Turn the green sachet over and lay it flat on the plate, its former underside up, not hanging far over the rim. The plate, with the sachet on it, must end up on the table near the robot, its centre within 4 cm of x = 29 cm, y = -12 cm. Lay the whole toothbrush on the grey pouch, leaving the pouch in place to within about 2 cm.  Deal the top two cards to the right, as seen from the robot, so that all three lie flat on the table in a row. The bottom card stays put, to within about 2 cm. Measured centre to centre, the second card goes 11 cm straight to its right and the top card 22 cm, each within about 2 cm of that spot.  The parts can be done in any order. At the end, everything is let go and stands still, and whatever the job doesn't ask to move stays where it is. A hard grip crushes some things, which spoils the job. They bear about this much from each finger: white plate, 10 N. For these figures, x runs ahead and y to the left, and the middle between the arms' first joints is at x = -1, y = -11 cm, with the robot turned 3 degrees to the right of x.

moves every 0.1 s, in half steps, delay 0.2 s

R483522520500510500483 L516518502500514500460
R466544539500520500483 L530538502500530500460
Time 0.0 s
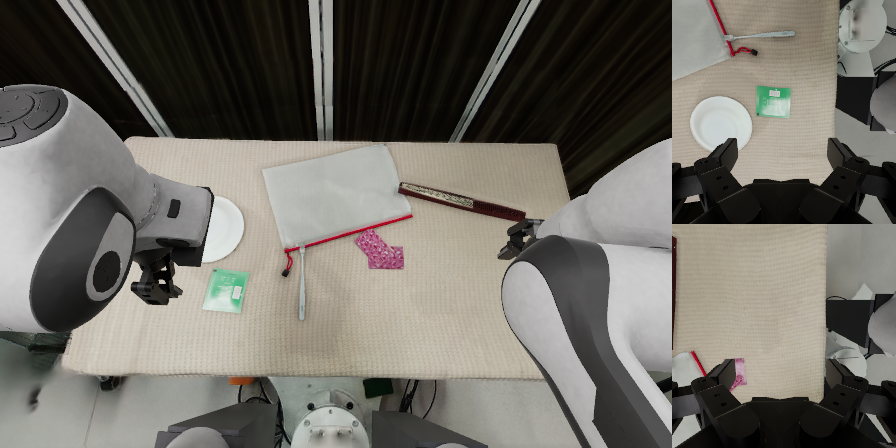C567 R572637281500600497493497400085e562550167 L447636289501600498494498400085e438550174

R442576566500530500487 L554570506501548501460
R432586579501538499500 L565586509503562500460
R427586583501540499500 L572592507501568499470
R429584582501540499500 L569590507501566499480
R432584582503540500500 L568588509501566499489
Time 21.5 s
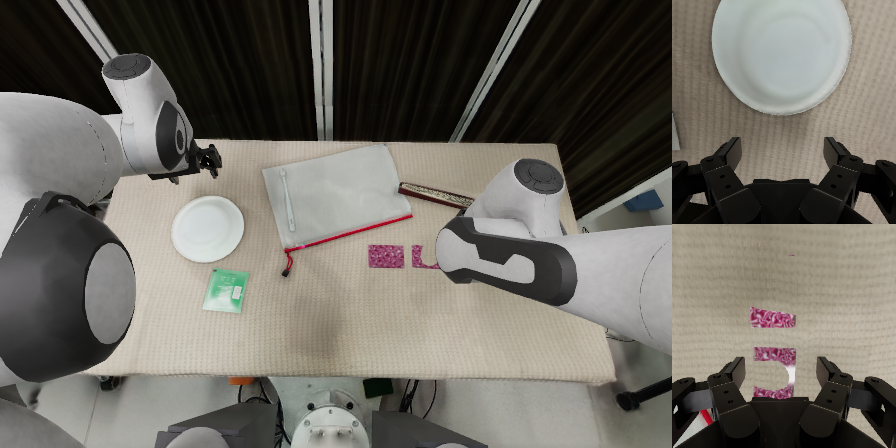C567 R569693312499600498497498400068e571549232 L426690357500600500402500480078e439561261

R371498484501504499481
R373498485501504499491
R377500487 L500472500
R373502488500504497500 L500442500
R374502489 L500414497
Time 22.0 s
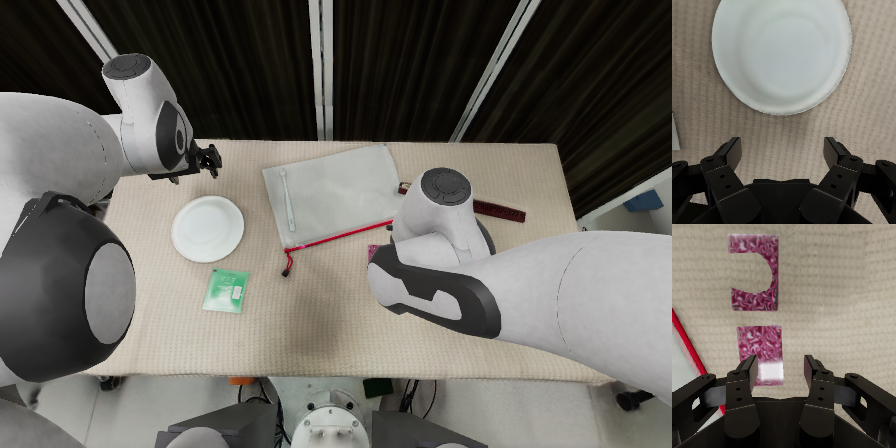C567 R538693309499600499494499400045e563549232 L426690357500600500402500480078e439560260

R374502489500504500500 L497412494
R376500488 L496428496
R376502488501504499500 L497438497
R373502488 L499468496
R371502489500504497500 L499490496
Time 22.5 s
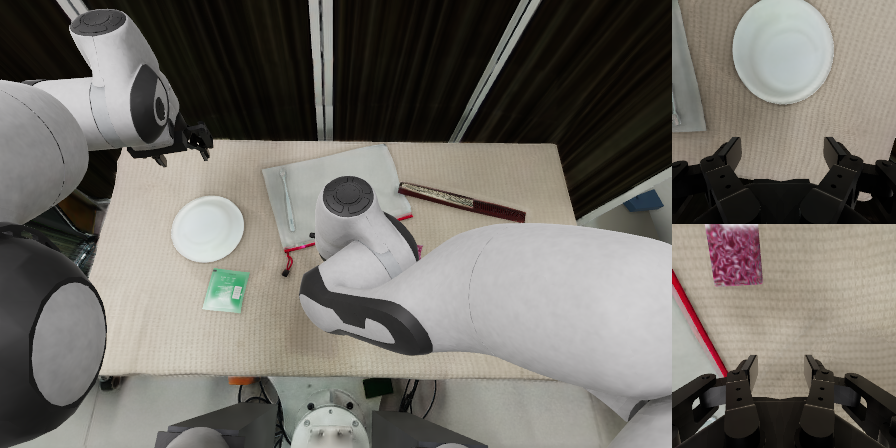C567 R504693305498600499491499400045e555552237 L426670357500600500402500481078e439555252

R376502491 L497506497
R377502492500504497500 L499502501
R376502491
R374502492503504497500
R374502492
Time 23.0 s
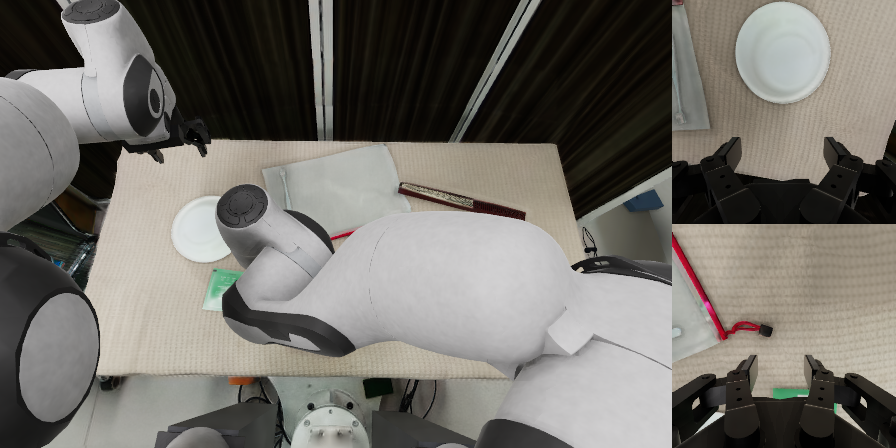C567 R466693300499600499488499401045e541561245 L426667357500600500402500480078e439554250

R374504492
R380514492
R388524495
R435540500
R473548504
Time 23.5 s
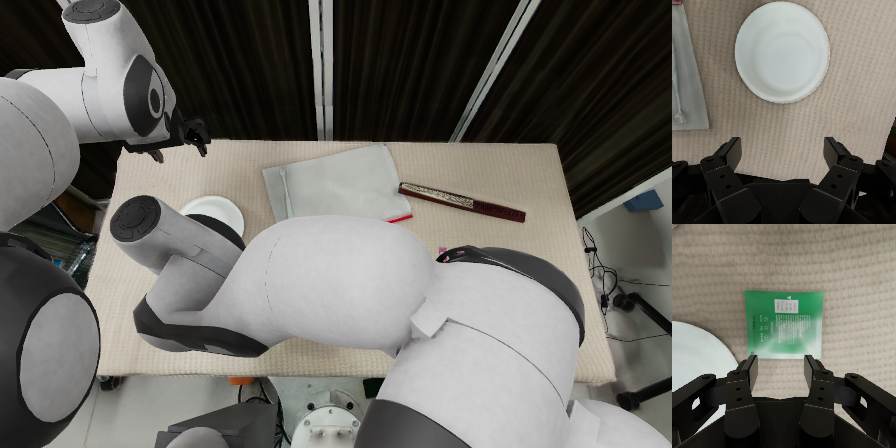C567 R436695297499600500487500401045e527571250 L426667357500600500402500480078e439554250

R503538509
R500526506
R497512500
R499510501
R500510503
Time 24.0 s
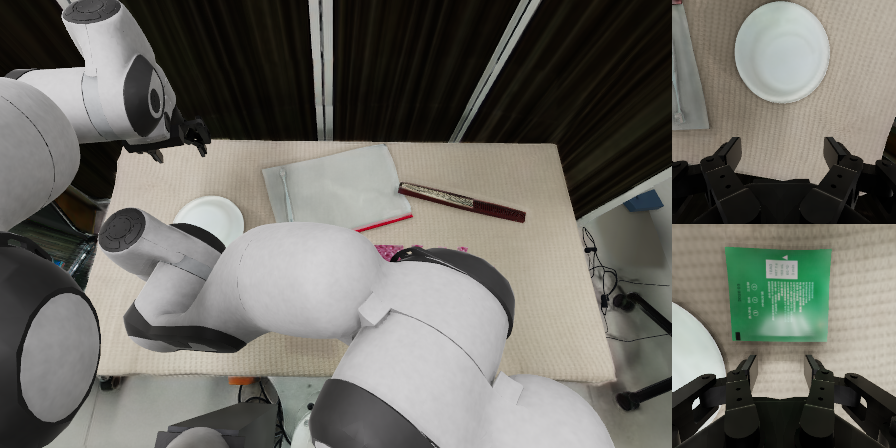C567 R430705297500600499487499401045e521580253 L426667357500600500402500480078e439554250

R500510503
R499506501
R499504501
R499504501
R499504501
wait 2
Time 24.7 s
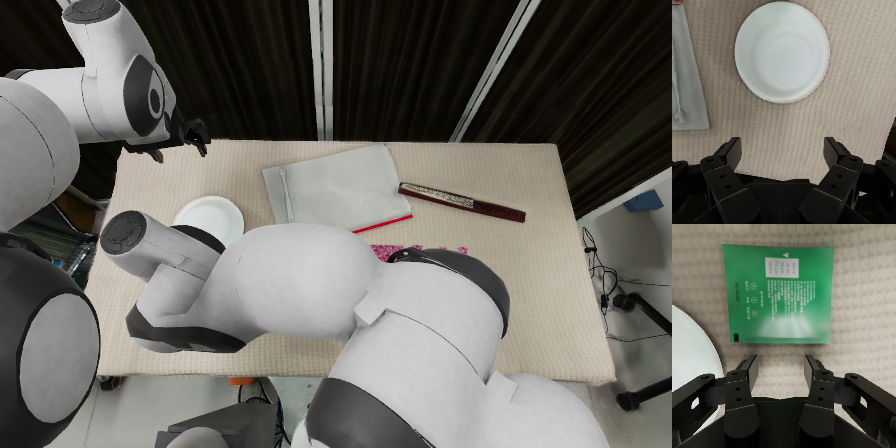C567 R430706297500600500487500401045e520581253 L426667357500600500402500480078e439554250

hold
hold
R499504501
R499504501
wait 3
R499500501 L493510496500488500500
R499496501 L486518491500480500500
R510496499 L482526490500478500500
R521496496 L483526491501476499500
R541496496500504500500 L483526491501476499500
R552496496500510500500 L482526490501476499500
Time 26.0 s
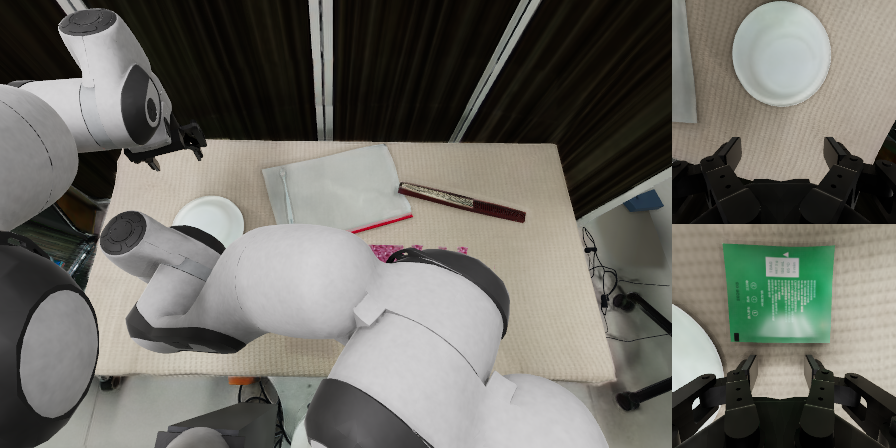C567 R430706297500600500487500401045e521580252 L423671355500600500406499466078e439554251

R575498493500514500500 L489548494500484500500
R593496486500514500500 L494572500500492500500
R608496478500510500500 L500604503
R606496474 L501616504
R602498469500496500500 L501596504
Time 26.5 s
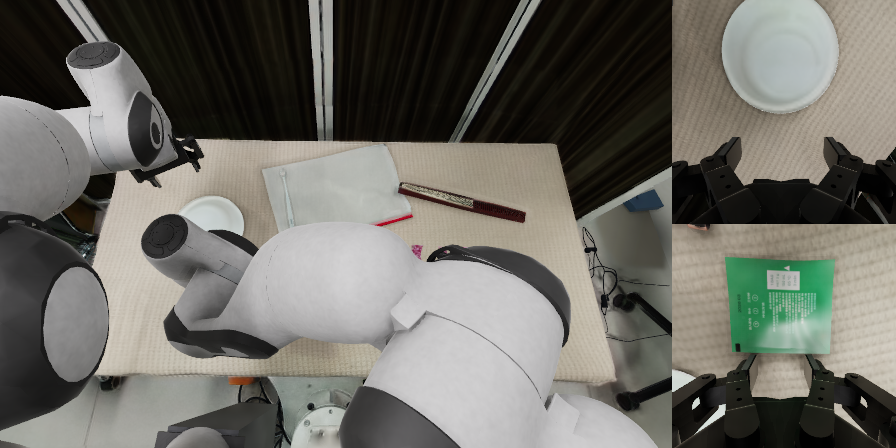C567 R450706295500600500476500403045e529571249 L419687353499600500412499452078e438558256

R602498467499492499500 L500570506
R602496469500484500500 L500538506
R601498468499476501500 L501530504
R606498471499474499500 L503524503
R602496478500474500500 L501520504
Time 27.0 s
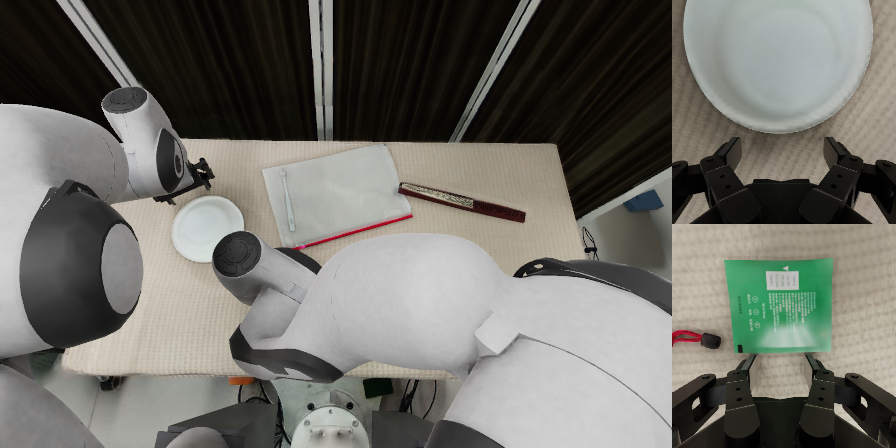C567 R473706289500600500485500401045e539560244 L419703353499600500412499452078e438565265

R605496486500486500500 L501512504
R608498489 L503508503
R602496498 L510506493
R606498494 L516504482
R603496496 L534502463500508497500
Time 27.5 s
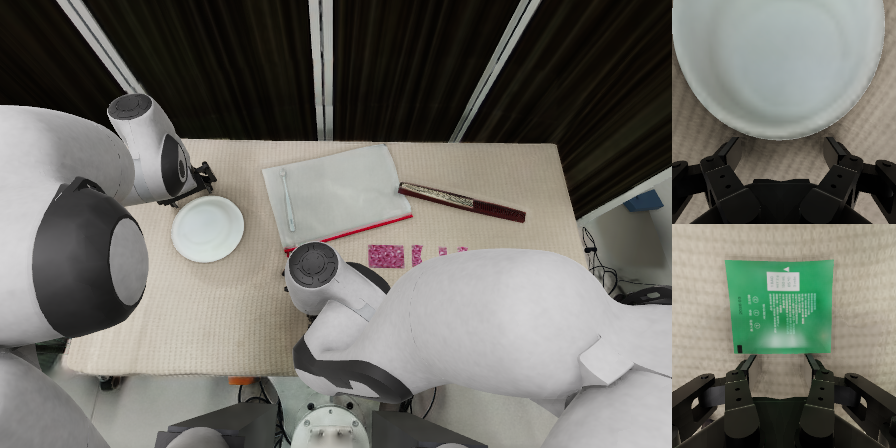C567 R502706285500600499498499400045e551553238 L420707352499600500412499452078e438566266

R605496495 L550498454500516497500
R603498496 L564498440500520500500
R602498495 L567500428500522500500
R602498495 L566500418500520500500
R603496496 L558498417501518499500
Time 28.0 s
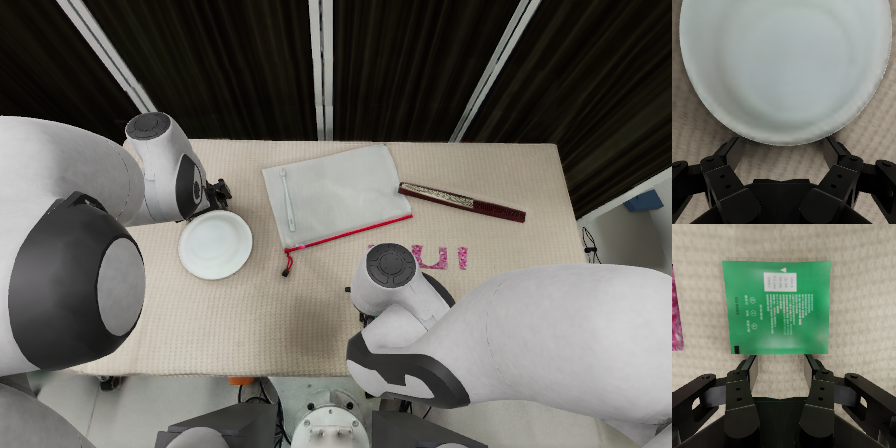C567 R526706285500600500498500400045e559550233 L431707341500600500407500464078e440562262

R603496496 L546498413501506499500
R602498495 L542500408500496500500
R602498495 L525500405500472500500
R602498495 L515498407501452501500
R600498496500502500500 L506498412501440501500
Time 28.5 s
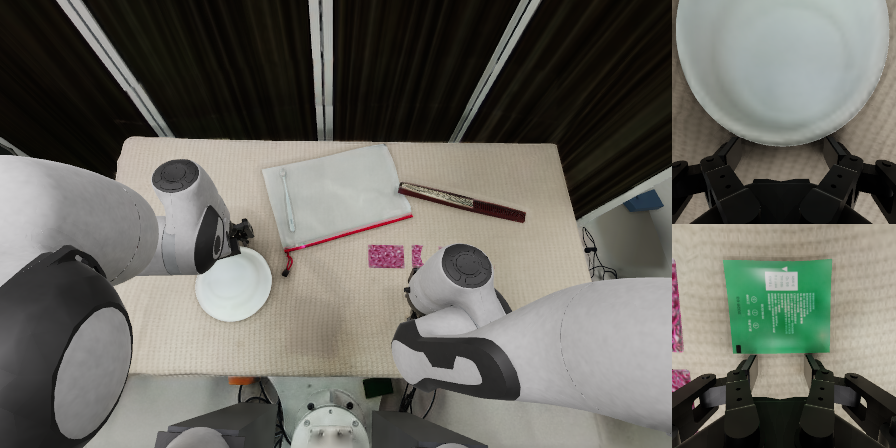C567 R553706285500600500498500400045e566548229 L445707318500600499406500467078e444554251

R598498496500504500500 L508500419500434500500
R582498506500532500500 L520500427501434499500
R568498517500560500500 L529500427501434499500
R556500517500566500500 L556498428500442500500
R559502509500566500500 L574498435500448500500
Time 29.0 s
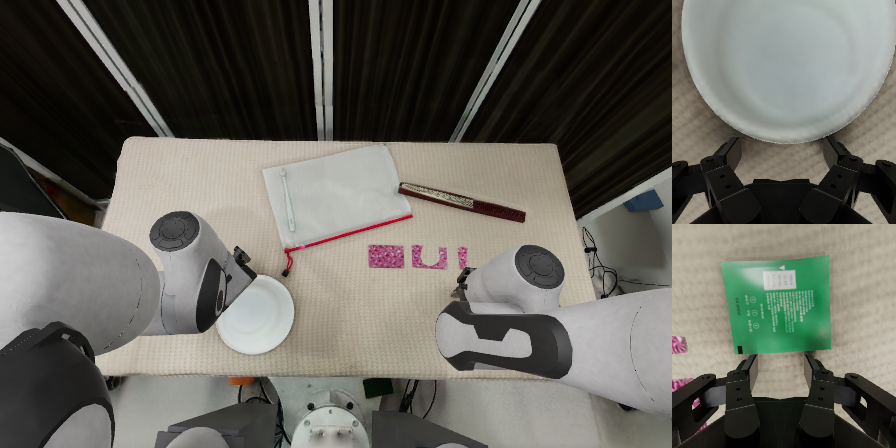C567 R580705287500600501474500404045e573548228 L449707293500600500445500416078e447549239

R565500495500566500500 L591498455501460501500
R565500489499566501500 L595500465500470500500
R561500479499566501500 L595500479500478500500
R558500473497566500500 L591500486500484500500
R554500464499566499500 L572502493499490501500
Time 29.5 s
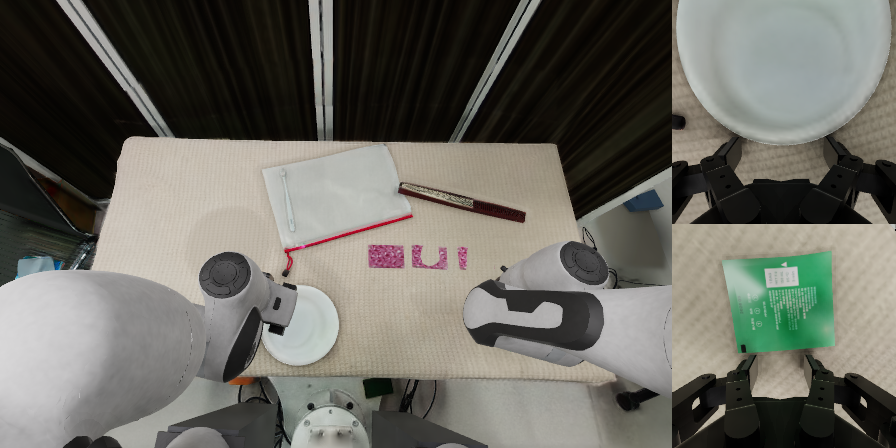C567 R595705287499600501425500434045e577549229 L469707281500600500476501403078e452547233

R548498458500566500500 L551504497499494501500
R540498449500566500500 L530502502
R500500500500500500500 L500500500
R500500500500500500500 L500500500
R487504513500536503500
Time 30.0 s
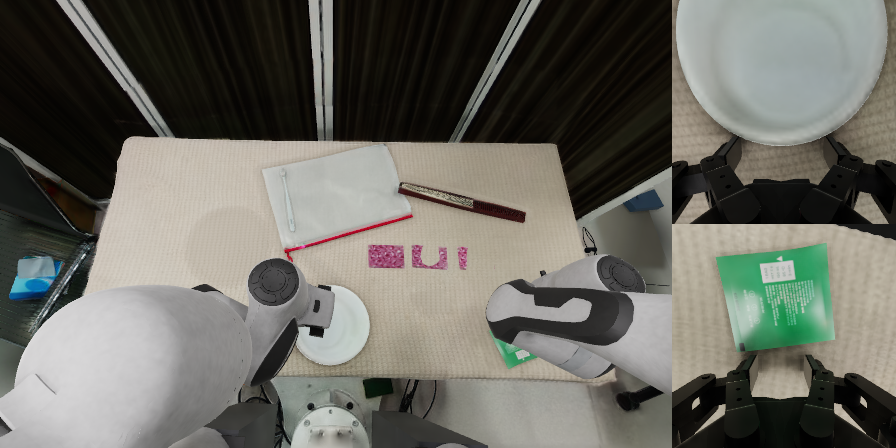C567 R607705280500600500403500474045e579549228 L484707279500600501482501402078e458548232

R507502487499512501500 L507498501
R506500489
R500500494
R497500497
R497500497
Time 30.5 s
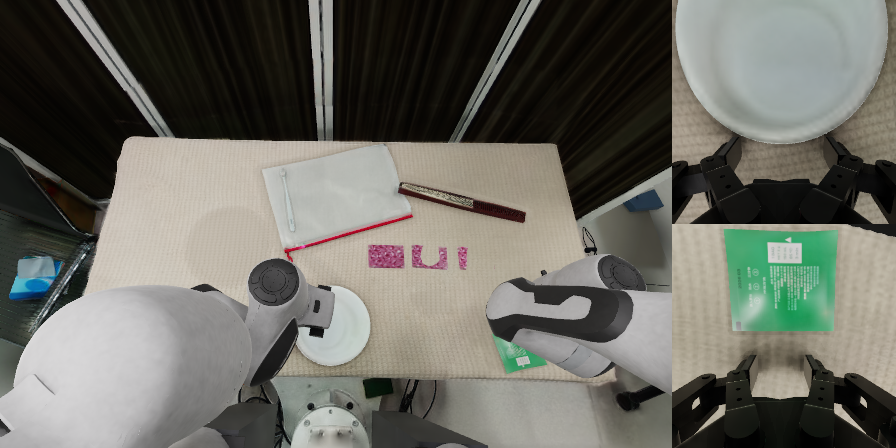C567 R606706282500600501402500481045e579549228 L483707279500600501482501402078e458548232

R497500497
R497500497
R497500497
R497462500 L499502501
R499426504 L494502500
R500406511 L504502501
R500422506497500500500 L516502499
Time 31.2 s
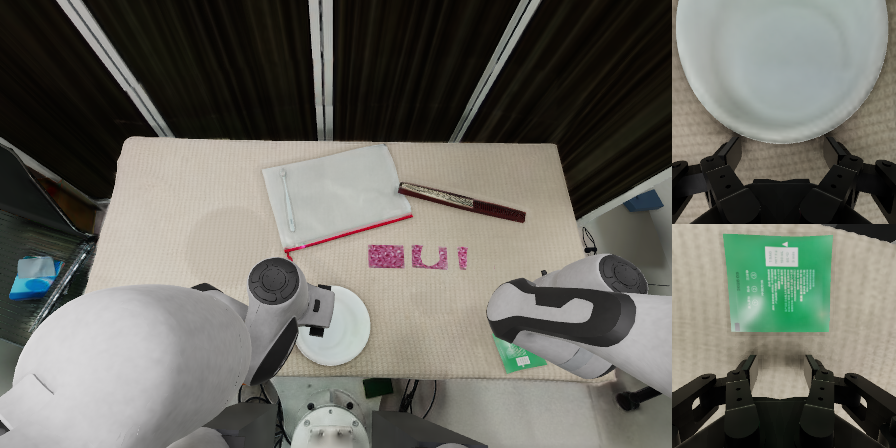C567 R605702281500600500402500481045e577547225 L483707280500600500483500402078e458548232

R500466503 L516502499
R503490506 L507502499
R501502504
R503500506
R503498506
